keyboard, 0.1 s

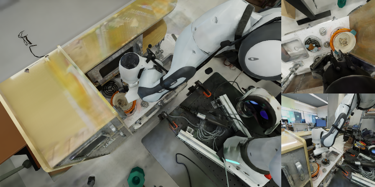R -60 822 303, -5 100 2, -88 -4 -47, 30. Camera 973, 0 95 33, 100 0 0

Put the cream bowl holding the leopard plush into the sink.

> f1
